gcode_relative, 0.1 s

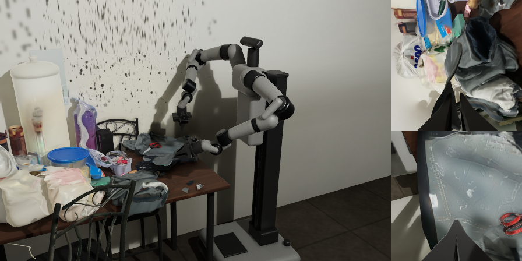R 322 -153 161, 0 0 -100, 98 -17 0, 0. L 468 201 177, 86 -36 -37, -34 16 -93, 9. Camera 911 1702 867, -32 -88 -34, -94 34 0

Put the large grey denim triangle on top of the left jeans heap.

T2 G91 G1 X25.6 Y9.9 Z-0.4 A0.0 B0.2 C1.1 S2.4
